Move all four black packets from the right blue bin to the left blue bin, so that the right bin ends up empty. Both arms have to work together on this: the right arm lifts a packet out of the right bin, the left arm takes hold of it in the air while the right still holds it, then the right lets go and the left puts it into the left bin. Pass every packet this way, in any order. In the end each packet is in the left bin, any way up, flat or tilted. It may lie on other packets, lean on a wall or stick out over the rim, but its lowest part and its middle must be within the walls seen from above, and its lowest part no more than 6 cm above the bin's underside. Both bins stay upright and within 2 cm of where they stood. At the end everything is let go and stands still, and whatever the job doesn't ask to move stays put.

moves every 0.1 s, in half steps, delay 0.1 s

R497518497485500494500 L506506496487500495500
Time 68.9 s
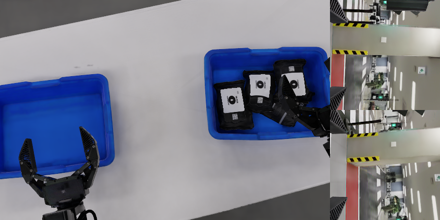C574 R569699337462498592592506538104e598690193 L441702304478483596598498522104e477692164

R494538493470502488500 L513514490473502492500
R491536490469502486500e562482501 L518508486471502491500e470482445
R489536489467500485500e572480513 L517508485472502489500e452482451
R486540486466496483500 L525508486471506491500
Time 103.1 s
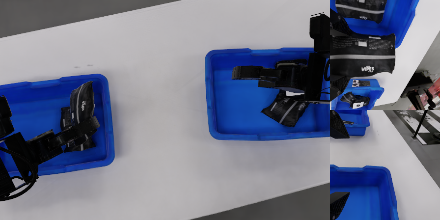C574 R546727336441575529579561504092e617673249 L453728307552568551575435511064e418671200

R563512526504504467500 L429512494498500527500
R564512529506504468500 L429512494497500529500
R566516528504504467500 L434510494495502528500
R565514525504504467500 L434510494496502526500
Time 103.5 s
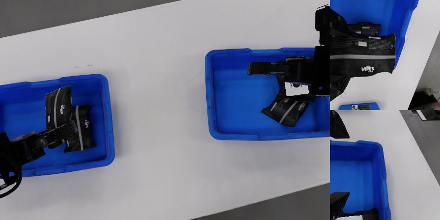C574 R558730341461586532591540504092e618670252 L438731306537579549587452512064e415667200

R567512526504504467500 L431512495496502526500
R567514526505504470500 L432514493496502526500
R567514526505504472500 L434512494498500523500
R567518526505506472500 L434518494497500525500
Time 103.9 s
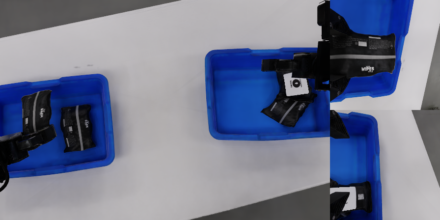C574 R571734345481591536598520503092e618668254 L423734304521586546594469513064e412664201

R565522525503506469500 L436524494496502526500e488482504
R551526518504504467500 L455536495495502530500e498496506
R533526515505504465500 L467546496495500535500
R512526507503504475500 L498558499497502525500
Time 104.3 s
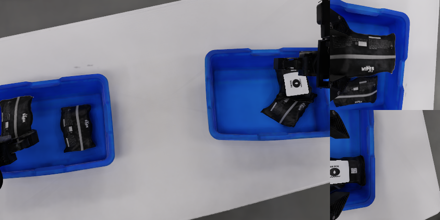C574 R582739349504592539600495500092e617668256 L411741304500590544599493514064e412663202

R501520503501502486500 L511566498497502514500
R506512502501502492500 L508546495497500507500
R505506504 L504538495
R507504505501502496500 L500538500
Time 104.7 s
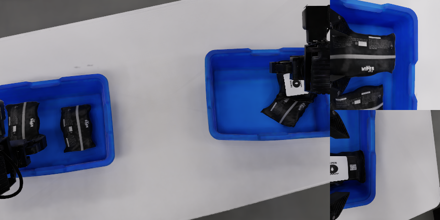C574 R581742349510591539599489499092e613669257 L412751304493590543599501514064e415667203

R506506502 L506542496
R504506501501502496500 L506532496
R507506503 L503524497
R506508500500500496500 L503522499
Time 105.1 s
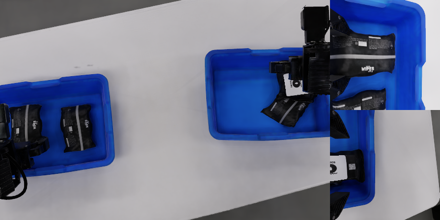C574 R581742349512591540599488498092e613670257 L412758304493590543599501513064e417669203

R506508500 L503518499
R504504501 L504510500
R505506504 L504508501
R505510504 L502510501
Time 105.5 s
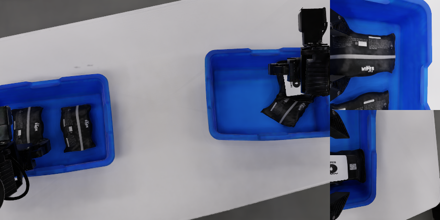C574 R581744349513591540599486499092e612670257 L412760303493590543599501514064e418669204

R506510502 L502512501
R506510502 L502512501
R507508503 L504506501
R506504500
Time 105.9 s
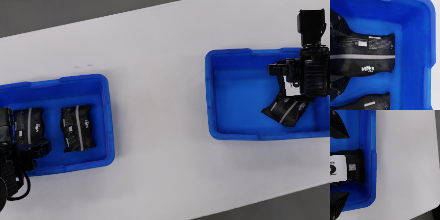C574 R581746349513591540599486499092e612670257 L412763303493590542599501514064e418670204

R506500502
R506500502
R506500502
R506500502
R506500502
R504500501
hold
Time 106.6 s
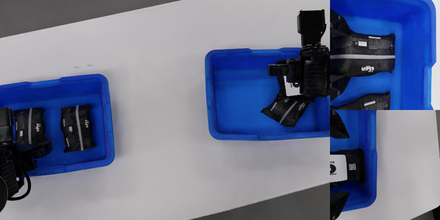C574 R582746349513591540599486499092e612670257 L412762303494590543599500513064e418670204

hold
hold
R507522498498498499500 L500500500500500500520
R511546498494494500500 L500500500500500500520
R508554495494494500500 L500480500500500500515
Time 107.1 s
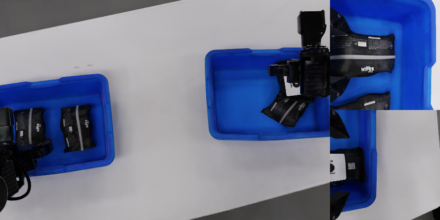C574 R583751349513591538599486501092e611670257 L412762304494590543599500513078e418670204

R503546499 L500462500500500500506
R496536499 L498440499
R495526496 L500430496
R496514499 L499446497
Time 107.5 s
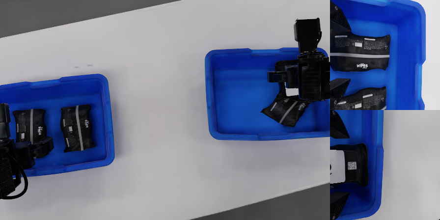C574 R584758349513592538599486502092e610670258 L413752303494590542599500514083e416668203

R496510499 L505450493502500501508
R496510499 L515442484502500501508
R496508499 L511448489502500501506
R496508499 L512458485502498501500
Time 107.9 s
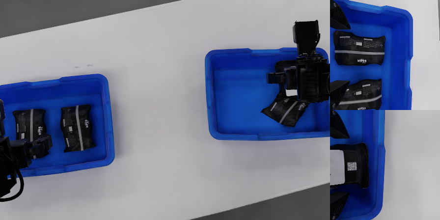C574 R584760349513592538599486502092e609671258 L415741302494590544599500514091e414666199

R497508501 L515460482
R496508500 L517464483504500501500
R496504499 L511472487
R496504499 L510480487
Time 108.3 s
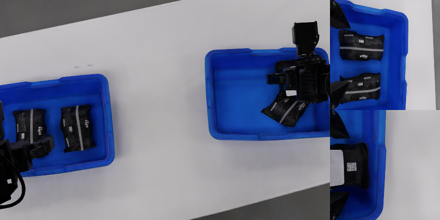C574 R584761349513592538599486502092e609671259 L419734299493589545599500515091e413666196

R496506499 L506482490502498501500
R496508499 L505486491
R496506499 L505490491
R496504499 L505488491
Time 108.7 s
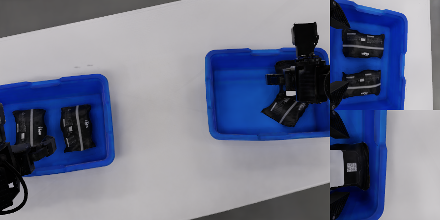C574 R584762349513592538599486502092e608671259 L421730298493588546599499516091e413666194

R496502499 L503490493
R496508499 L500496496
R496512499 L497500497e491490495
R496510499499500502494 L497502497e491488495
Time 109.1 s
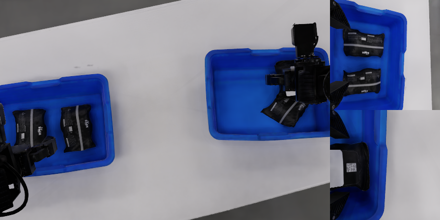C574 R584763349513592538599486502092e608671259 L421729297493588546599499516091e412665194

R496504500499500502494
R497500501500500500488
R496500499500500500488
R496500499500500500488
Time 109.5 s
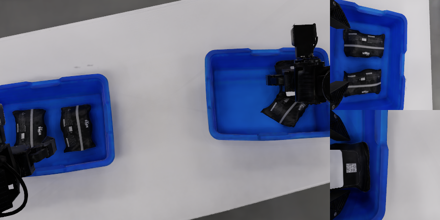C574 R584764349513592538599486501082e608671259 L421729297493588546599500516091e412664194

R496500499499500502488
R496500499500500500488
R496500499500500500488
R498502499500500500488
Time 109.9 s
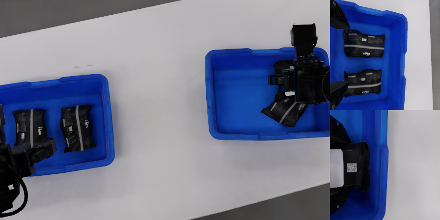C574 R583763349513592538599486501071e608671259 L421729297493588546599500516091e411664194

R501502498500500500488
R501502498500500500488
R501502498500500500494
R498480495500500500494 L523496502502500488500
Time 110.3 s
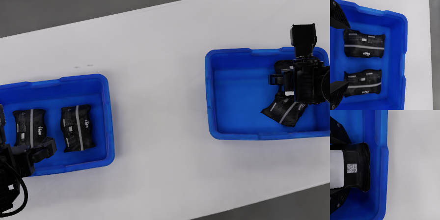C574 R583763349512592538599486501069e608671258 L421729297493589546599500516091e411664193

R495458490500500500494 L543494506505498476500
R497436497499498513504 L546494507506498472500
R501426503499498525500 L549496506505498472500
R512440509502500518500 L533498502503498482500
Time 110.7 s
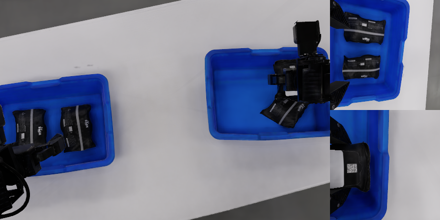C574 R581753347503593536600496503069e613670257 L431728299509586549597481516091e412665192

R506442507501500520500 L535498505504498480500
R493434497497498531500 L546494507505498472500
R506442507500500522500 L533498504504498480500
R490450503501500524500 L535498505504498480500
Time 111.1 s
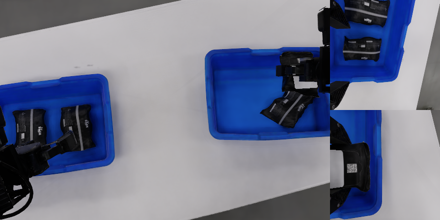C574 R581742348488593535599512503069e620666255 L438726300522583552593466516091e414668191

R462450492497498535500 L551494507505498472500
R456452492498498533500 L557494507505498465500
R450464491498500532500 L555496507505498465500
R437478484497498531500 L555496508504498467500
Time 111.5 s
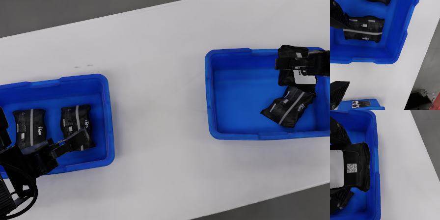C574 R571733345464587533593537504069e622665254 L450724301539573555583445514091e416671190

R433482485497498529500 L557496507504498467500
R431484484499498530500 L557496509504496467500
R431484484499498530500 L555496507504496467500
R432484482497498531500 L555494507505498465500
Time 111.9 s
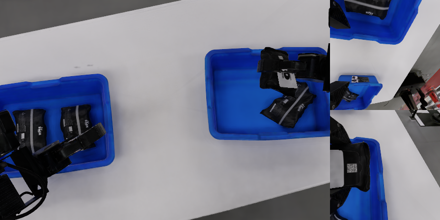C574 R557730341446578531583556505069e621669252 L462722303555560559567427512091e421675189

R429484483497498531500 L555496507505498465500
R433486485497500529500e475526488 L555498508504498467500
R433486485497500529500e472528489 L558498505504498467500
R431486484497498531500 L557498507504498467500
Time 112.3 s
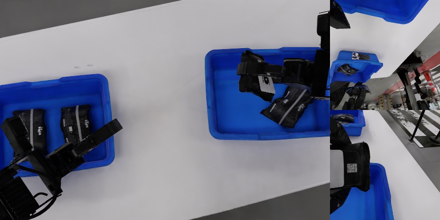C574 R542727338429565529568573505069e617673250 L474720305567541562546412509091e427680189

R433486485497498531500 L558500505504498467500
R435486485497500529500 L557498507503498469500
R434488483497498529500 L560498506504498467500
R432490482495498528500 L555498507503498469500
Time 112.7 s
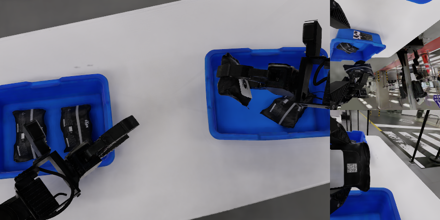C574 R528723335416547526550587504069e612677248 L486717307574521564524403505091e434685190

R432488482495498528500 L552502505503500471500
R430486481497498531500 L533502504503500482500
R432488482497498529500 L518502503499500491500
R432490482497498529500 L511500504500498494500
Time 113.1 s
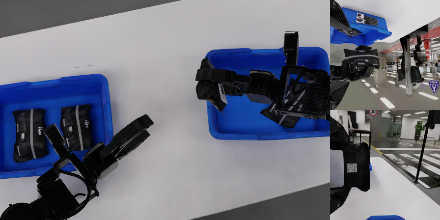C574 R514720331407528524530595503069e605680247 L493717308576510564510401503091e439688192

R435488485496498526500 L512500502500500494500
R458492492498498516500 L509504499
R465488495499500514500 L506502500501500498500
R467490498499500514500 L508500501
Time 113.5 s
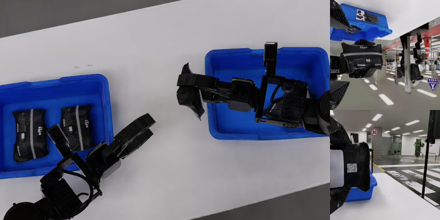C574 R505718329404514523515599501069e599682248 L495717308576507564507400502091e440688192

R462492492499498514500 L508502501499500497500
R472492495500498511500 L506502500
R481492499500500506500 L504502500499500497500
R485494501500500506500 L506502500
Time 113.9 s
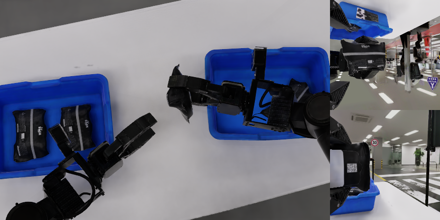C574 R499717327403507522507600500069e596683248 L495717308576506564506400503091e441688192

R485494501500500506500 L506502500500500496500
R485496501500500504500 L508500501
R485492501502500507500 L506502500501500498500
R486494499500500506500 L510500502501500496500
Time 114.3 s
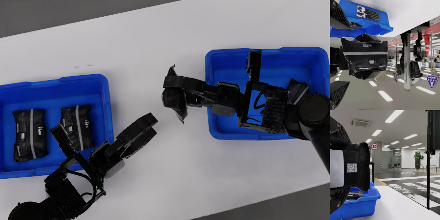C574 R496717326403502522502600500069e594683248 L496716308576504564504400502091e441689193

R486496499500500504500 L512502502500500494500
R491494501e503494510 L508502501
R497496503e507492509 L504504501
hold
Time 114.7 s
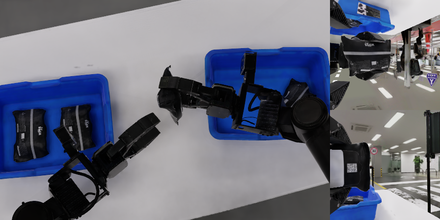C574 R494717325402500522500600500069e593683249 L497716308576502564501400502091e442689193

R502496505
R502496505
R502496505
R501496503
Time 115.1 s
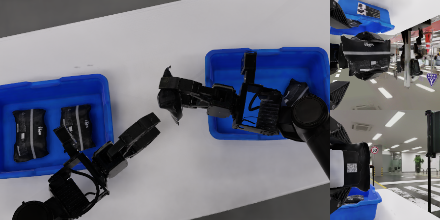C574 R494716326402500522500600500069e594683249 L498717308576502564501400502091e442689193

hold
hold
L516498513
L527498524499502502500
L527496524
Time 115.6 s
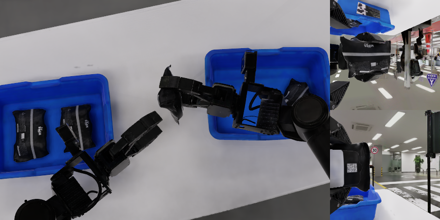C574 R494716326402500522500600500069e594683249 L501717310577503564501400502091e444690195

L518496520
L517500517
L509500510
L506502507
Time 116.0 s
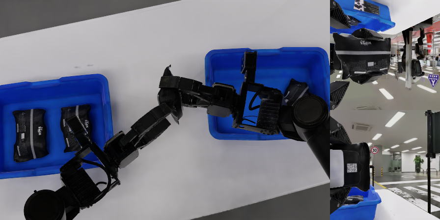C574 R494716326402500522500600500069e594683249 L504716314577503563502400502091e446690198

L506502507
L507500509
L507500509
L507502509
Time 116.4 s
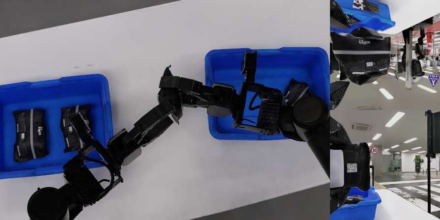C574 R494716326402500522500600500069e594683249 L506716315577503564502400502091e447690200

L508502507
L507502509
L507502509e493496508
L506500507502500501494e489494506
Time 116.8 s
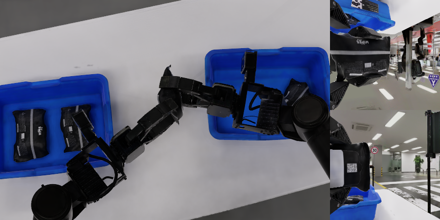C574 R494716326402500522500600500069e594683249 L508716317577502564501400502091e447690201

L502502501501500503494
L498502499499500502488
L496500499500500500488
L496502499500500500488
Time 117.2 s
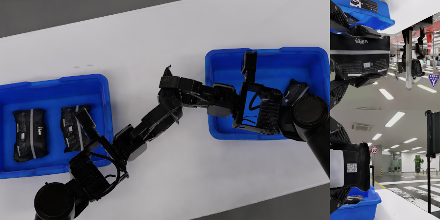C574 R494716326402500522500600500069e594683249 L508716317577502564502400501079e446690202

L498502499500500500488
L498502499500500500488
L498500499500500500488
L498502499499500502488
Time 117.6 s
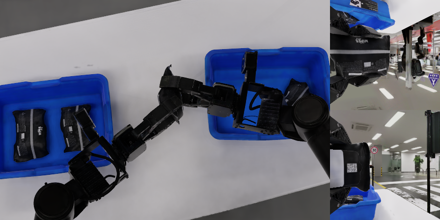C574 R494716326403500523500600500069e594683249 L508716317577502564502400501068e446690201

L500502500499500502488
L499502502500500500494
L500502500500500500494
L500502500500500500494
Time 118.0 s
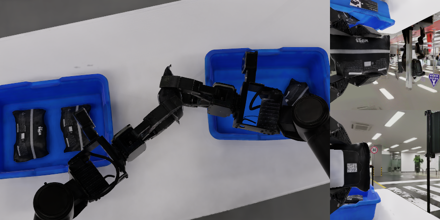C574 R494716326403500523500600500069e594683249 L508716317577502563502400501067e446689202

L500502500500500500504
R500500500500498500524
R501500498500498500524
R523500496495504490519 L479502488498500510500
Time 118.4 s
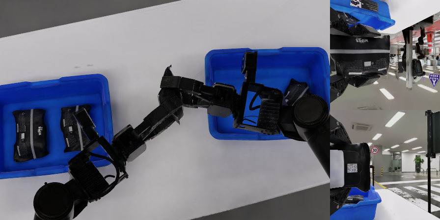C574 R494716326402500521500600500085e595683248 L508717317577503563502400502067e445689200

R550502494493508478507 L458500475496500520500
R569506493495510474500 L439500474497502525500
R573510494493510474500 L437504475494502526500
R573516494491512473500 L435502485497502525500
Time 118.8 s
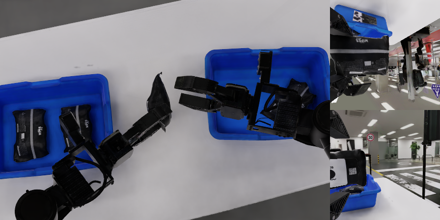C574 R505716324405518526517598494092e603684241 L497719312576519562520402506067e439687197

R574520499492512471500 L436504488497504525500
R571520500492510471500 L434506494496502526500
R571520504492510471500 L434500498499502525500
R571520504492510471500 L438502495499504525500
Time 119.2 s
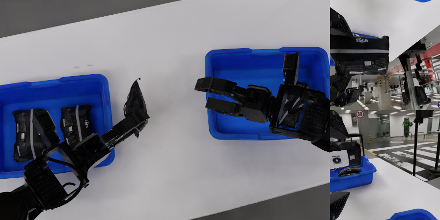C574 R519720324414539531536592486092e611684234 L484722310571535560538408509067e430682195

R571520504492510471500 L435504496497504525500
R569520503492510471500 L435504496497502525500
R569518503494510472500 L433506495497502525500
R569518503494510472500 L436506494496504526500
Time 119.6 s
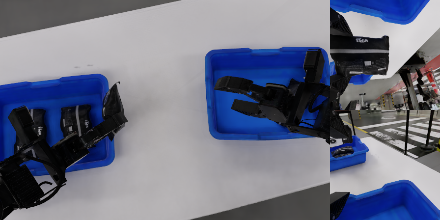C574 R532724325426558534553582478092e616682231 L470725308565550558554417511067e424677195

R571518504492512471500 L433504495498502527500
R569518505492512471500 L436506494499502525500
R569518505492510471500 L436508492496504526500
R569518503492510471500 L435506496496504526500
